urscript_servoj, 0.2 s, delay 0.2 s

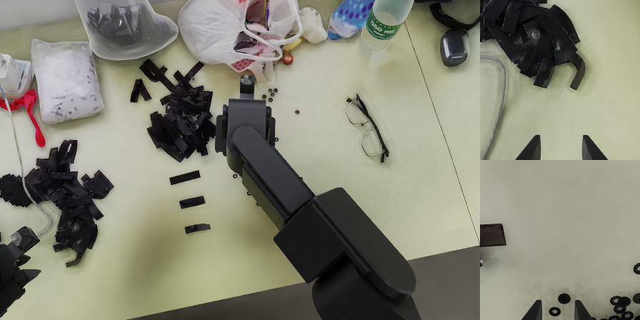R joints -57 4 52 -37 -51 -38 79, 595 -133 24, 1 1 -100, -25 -97 -1, 20. L joints 56 -55 -73 89 65 -27 -55, 448 257 96, 19 -32 -93, -87 -49 -1, 26. Camera 328 -66 926, 26 -6 -96, -21 -98 0
servoj([-1.0026, 0.0694, 0.9070, -0.6517, -0.8834, -0.6690, 1.3818]) # right
rq_move(204) # right
servoj([0.9833, -0.9676, -1.2756, 1.5453, 1.1364, -0.4724, -0.9590]) # left
rq_move(189) # left

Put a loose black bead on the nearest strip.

servoj([-0.9904, 0.0777, 0.9094, -0.6643, -0.8800, -0.6767, 1.3770]) # right
rq_move(201) # right
